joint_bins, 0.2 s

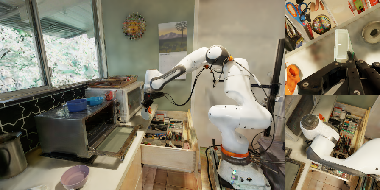R joints 88 -25 -108 -115 -32 132 20, 572 -278 354, 18 -8 -98, 42 91 0, 3. Camera 198 756 737, 35 -91 -22, -93 -35 -4

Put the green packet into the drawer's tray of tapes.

129 129 127 128 129 128 128 0
